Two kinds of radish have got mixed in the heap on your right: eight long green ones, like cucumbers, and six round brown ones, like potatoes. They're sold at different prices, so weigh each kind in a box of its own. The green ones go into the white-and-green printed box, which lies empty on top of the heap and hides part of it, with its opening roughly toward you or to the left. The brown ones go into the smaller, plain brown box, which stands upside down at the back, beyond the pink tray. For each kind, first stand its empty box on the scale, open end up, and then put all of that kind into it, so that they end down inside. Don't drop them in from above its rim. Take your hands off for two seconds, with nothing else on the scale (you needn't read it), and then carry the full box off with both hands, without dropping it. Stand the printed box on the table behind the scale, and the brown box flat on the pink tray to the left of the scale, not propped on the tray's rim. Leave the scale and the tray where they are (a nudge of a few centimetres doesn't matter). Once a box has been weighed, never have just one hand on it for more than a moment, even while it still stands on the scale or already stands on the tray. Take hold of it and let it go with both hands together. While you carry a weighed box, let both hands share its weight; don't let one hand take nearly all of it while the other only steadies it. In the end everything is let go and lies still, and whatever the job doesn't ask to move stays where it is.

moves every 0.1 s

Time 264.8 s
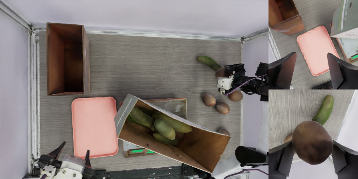C599 R641682268469590531484463591071 L481620208528564571593501463065

R501508500
R500508501
R500508501
R499507501
R499507501
R499507501
R499507501
R500507501
R500506501
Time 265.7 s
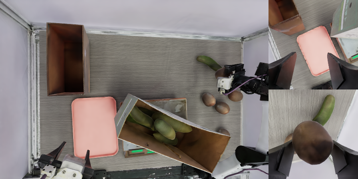C599 R642683268469590530484464592071 L481620208528564571593501463065

R500504500
hold
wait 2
R492501489497501499490
R485503477493502499490
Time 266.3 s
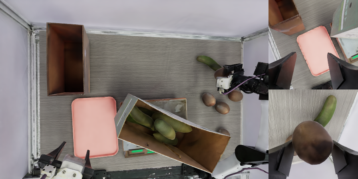C599 R641685268468590528484465593071 L481620208528564571593501463065

R477506465489502499490
R473500457488503497490
R469491456489502496490
R469490455490502496490
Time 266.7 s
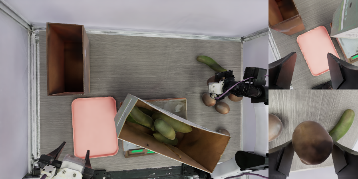C599 R634690258468593517484477596071 L481620208528564571593501463065

R472494454489503496490
R476501452488503496490
R477506452487503495490
R477508451488503495490
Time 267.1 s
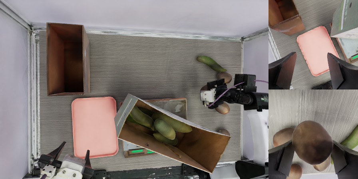C599 R625692246469595507484488598071 L481620208528564571593501463065

R478508454489502495490
R482511457491502495490
R486513464492502495490
R490515468493502495490
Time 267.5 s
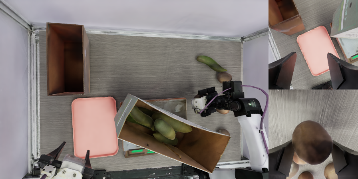C599 R619697235470595498483497598071 L481620208528564571593501463065

R492514473494501495490
R496513480496501496490
R499510486498501496490
R501508490500501496490
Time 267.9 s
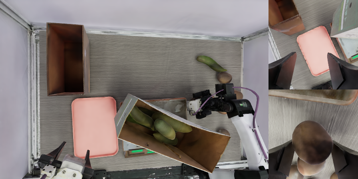C599 R617703232471595494483500599071 L481620208528564571593501463065

R502506491500501496490
R502505490499501496490
R502504488498501496490
R502504486497501496490
